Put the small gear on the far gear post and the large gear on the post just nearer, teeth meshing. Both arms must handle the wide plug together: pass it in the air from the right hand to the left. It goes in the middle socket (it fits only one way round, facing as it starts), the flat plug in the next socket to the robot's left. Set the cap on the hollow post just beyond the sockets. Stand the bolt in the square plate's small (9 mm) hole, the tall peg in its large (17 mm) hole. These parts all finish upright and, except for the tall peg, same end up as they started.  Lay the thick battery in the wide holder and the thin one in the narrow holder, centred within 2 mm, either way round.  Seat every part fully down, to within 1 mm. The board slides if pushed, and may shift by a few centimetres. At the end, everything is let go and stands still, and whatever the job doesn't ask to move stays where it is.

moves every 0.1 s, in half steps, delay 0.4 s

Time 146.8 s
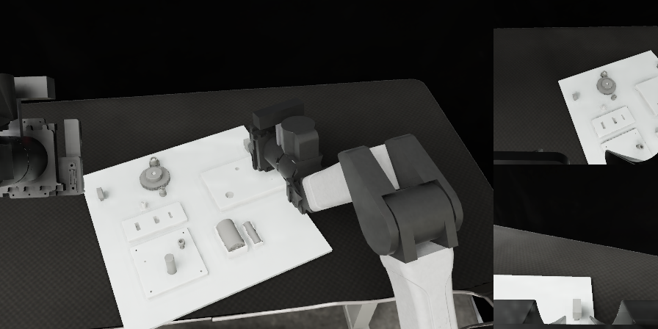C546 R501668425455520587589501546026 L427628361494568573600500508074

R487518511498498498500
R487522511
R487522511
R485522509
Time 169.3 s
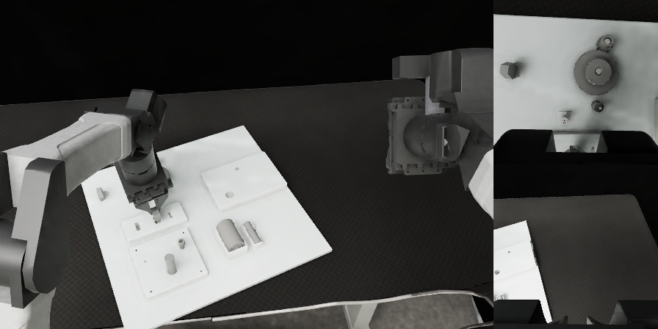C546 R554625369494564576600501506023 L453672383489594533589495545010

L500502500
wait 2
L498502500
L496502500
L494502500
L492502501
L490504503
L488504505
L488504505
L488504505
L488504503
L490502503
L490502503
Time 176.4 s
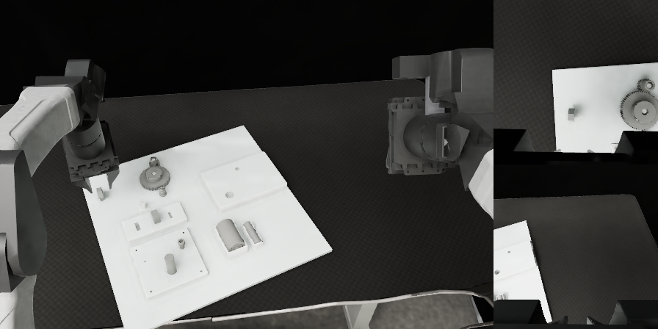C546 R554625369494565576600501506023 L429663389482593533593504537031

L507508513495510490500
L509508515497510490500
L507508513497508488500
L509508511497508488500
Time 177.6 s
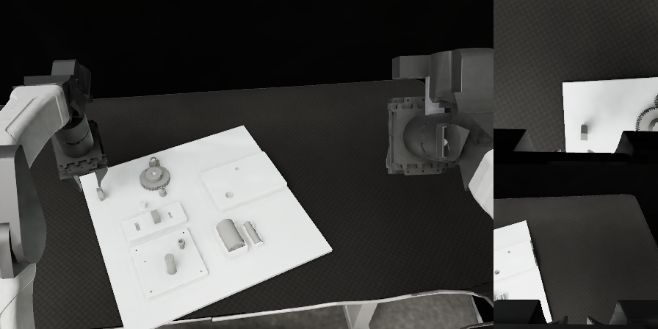C546 R554625369494565576600501506023 L422666393482593532592505538031

L506500498
hold
hold
hold
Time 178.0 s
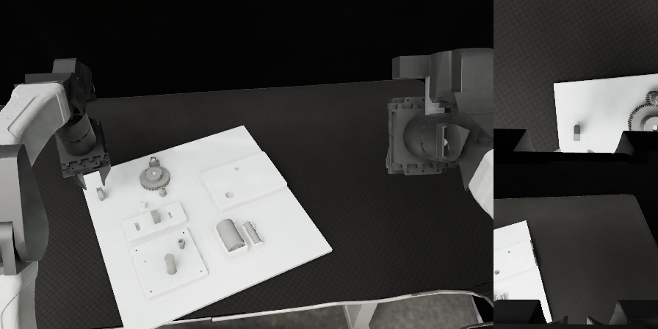C546 R554625369494565576600501506023 L424666393488594531594501534031

hold
L497512512502500500494
L498520522504502500494
L498524524
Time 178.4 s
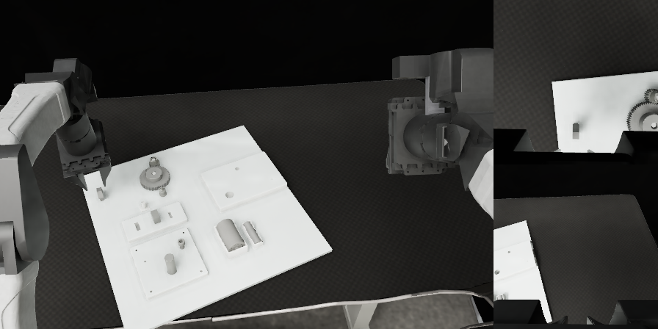C546 R554625369494565576600501506023 L424666393488595530594501534031

L500524526506502500500
L498518528510502501500
L498512530512502501500
L498512526512500501500
L501518518508500501500
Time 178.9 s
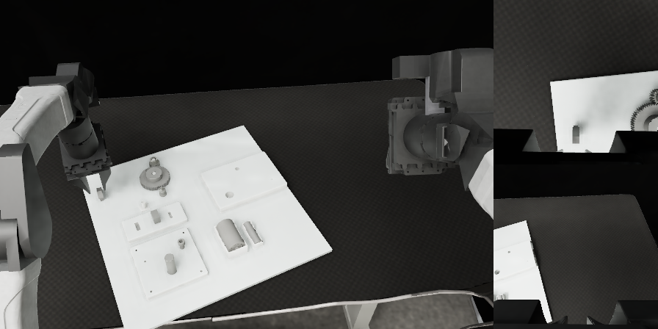C546 R554625369494565576600501506023 L424670393488595528594502534026

L501524510
L500530504502500500500
L500528502
L500522504
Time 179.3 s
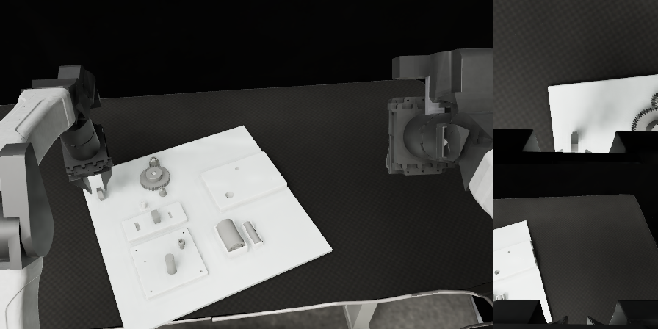C546 R554625369494565576600501506023 L424671395488595530594501533026

L500518504
L500516504
L500516506
L500516504
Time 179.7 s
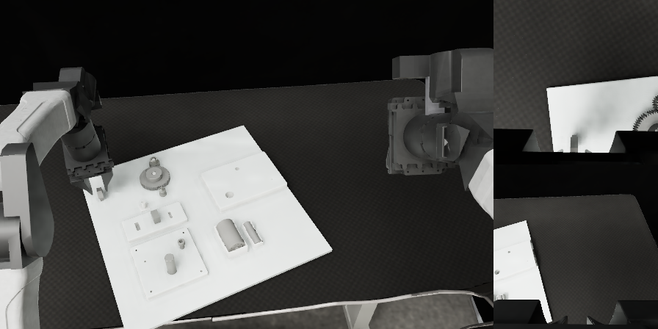C546 R554625369494565576600501506023 L424672395488595530594501533026

L500514504
L500510502
L500504504
hold
hold
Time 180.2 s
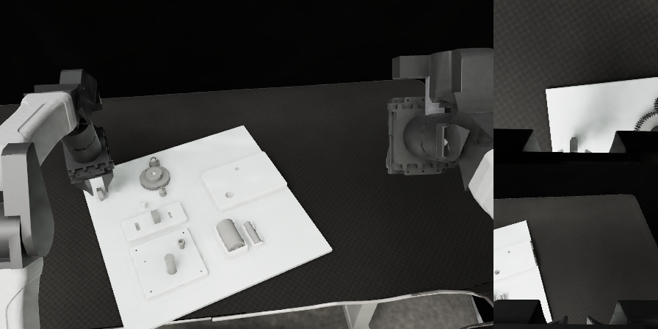C546 R554625369494565576600501506023 L424674396488595530594501533026

hold
hold
hold
hold
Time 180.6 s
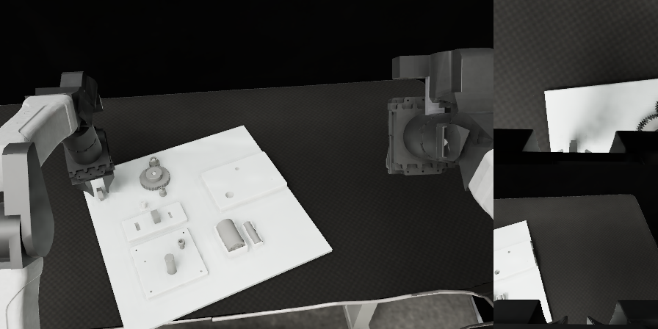C546 R554625369494565576600501506023 L424674396488594532594501533026

hold
L500500498498500500474
L500500498498500500474
L500500500498500500488
L500500500498500500493
L500500500498500500493
L500498500498500500493
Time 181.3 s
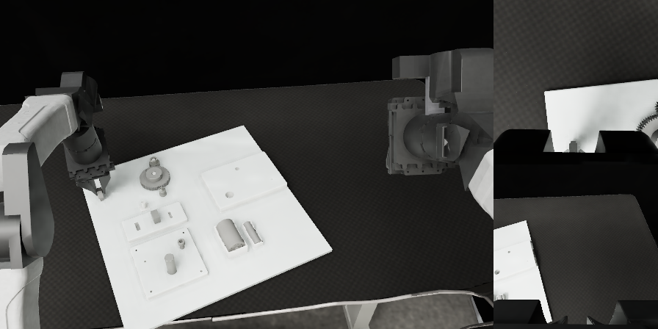C546 R554625369494565576600501506023 L424674396488594532594501533009

hold
hold
hold
hold
hold
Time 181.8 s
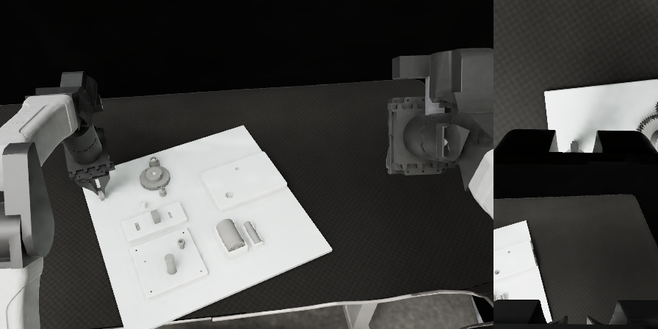C546 R554625369494565576600501506023 L424675396488594531594501533008

L500478502506500500493
L500458504510500501493
L498430502516496501493
L498402502522490502493
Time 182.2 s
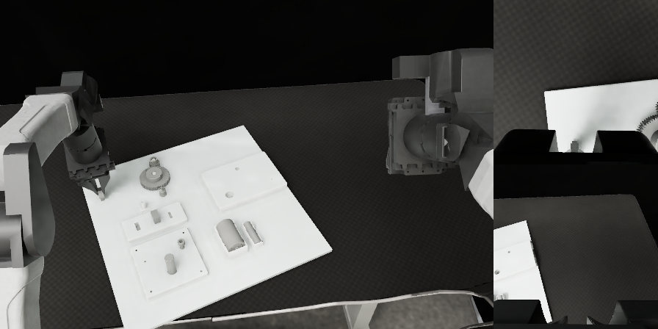C546 R554625369494565576600501506023 L424675396488594531594501533008

L517400481520484502493
L539402457514478501493
L542420451510478501493
L555448442502480502493
L557472432496482502493
L558480422490480501493
L541474437494482502493
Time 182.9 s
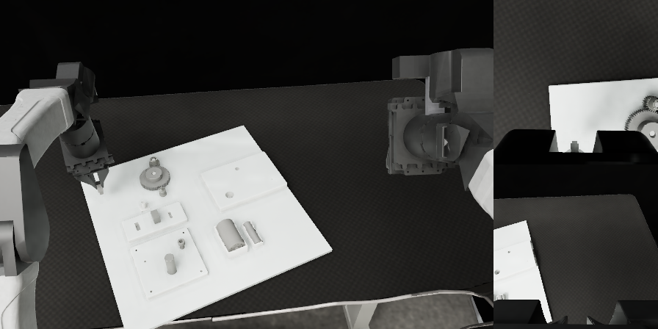C546 R554625369494565576600501506023 L427667394487593534593499537008

L540466453502486502493
L537464465508490503493
L535464469510492503493
L528474478512494503493
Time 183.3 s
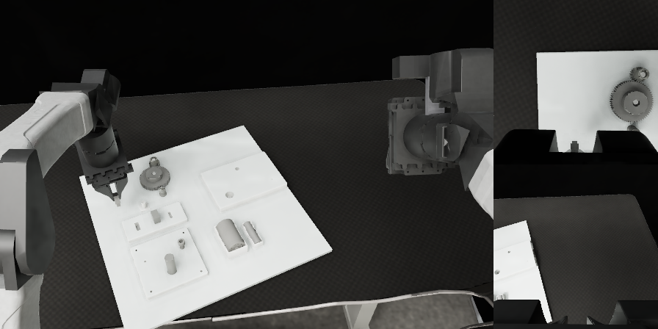C546 R554625369494565576600501506023 L437667385486595527591501541008

L517482485512494503493
L506484494514492503493
L504482504516492503493
L503478510518494503493
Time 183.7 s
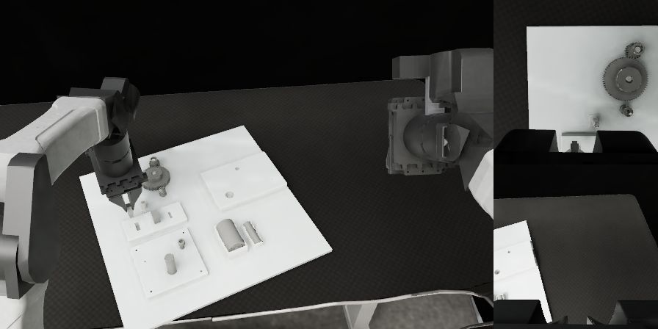C546 R554625369494565576600501506023 L443668380486596524590502543008

L505478510518496503493
L506482506516496501493
L504484504514496501493
L504480506516496501493
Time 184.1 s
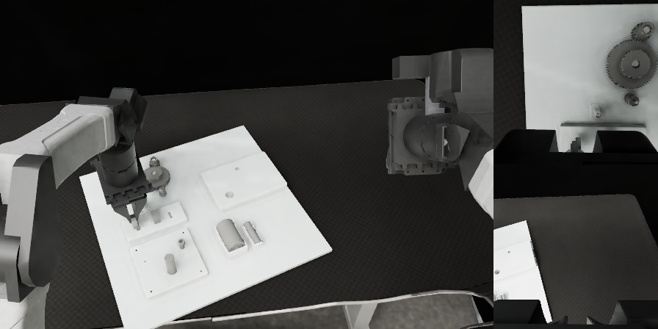C546 R554625369494565576600501506023 L445671376485597520590505543007

L503478508516496501493
L503478508516496501493
L503478508514496501493
L503478508514496501493
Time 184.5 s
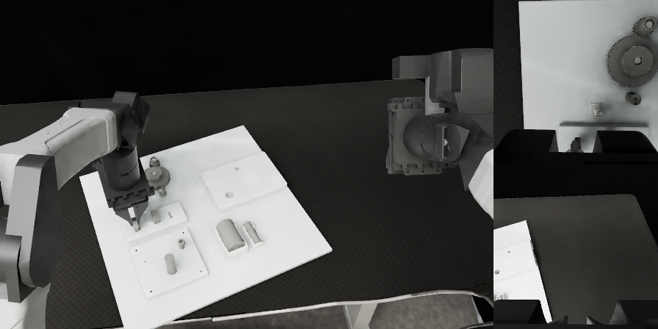C546 R554625369494565576600501506023 L445672376485597520590505543008

L503478508514496501493
L503478508514496501493
L503480510512496501493
L499480510510498501493
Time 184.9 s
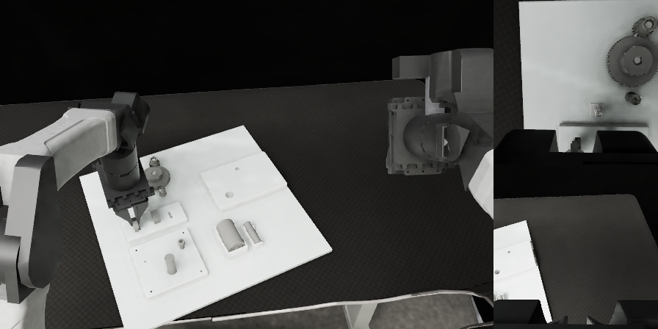C546 R554625369494565576600501506023 L445672376485597521590505543008

L497488508506498500493
L498496504
L498502498
L498502498
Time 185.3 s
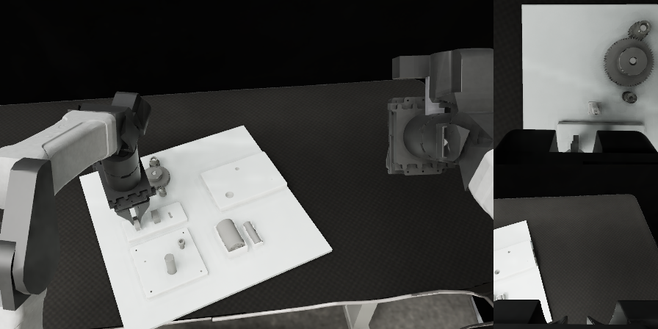C546 R554625369494565576600501506023 L446671376484596525590503544007

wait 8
L498504498
L496506498
L496506498
L496508496
L498508496
L498508496
L498508496
L498508496
L498508496
L498508496
L498506498
hold
hold
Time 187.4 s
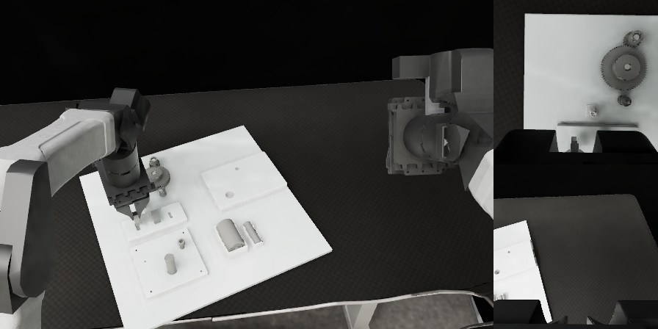C546 R554625369494565576600501506023 L446670377484595527589502545007

hold
hold
hold
L500502502
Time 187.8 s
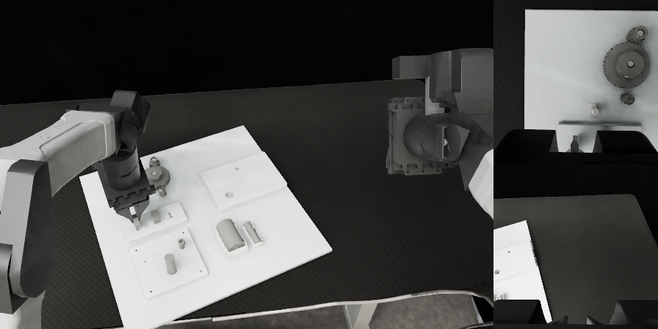C546 R554625369494565576600501506023 L445670376484595526589503545007

L500504502
L500506502
L498506502
L500504500
L500504500
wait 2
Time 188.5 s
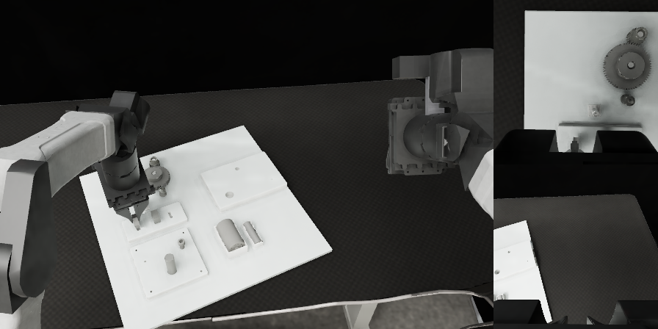C546 R554625369494565576600501506023 L445671377484595527589503545007

hold
L502506500498498500493
L502510500498494498493
L502512498
L502514498
L502512498
L502510498
L502510500
L502510500
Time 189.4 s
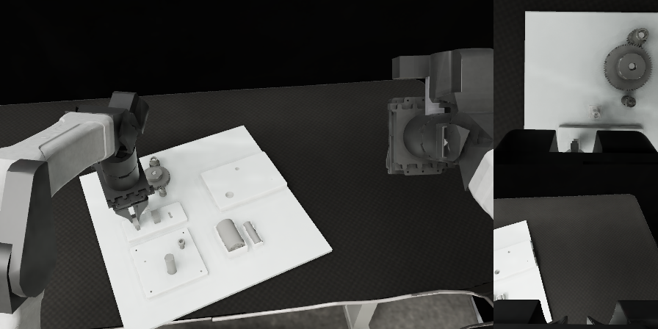C546 R554625369494565576600501506023 L445671377484595527589503545007

L502508500
L502508498
L500508498
hold
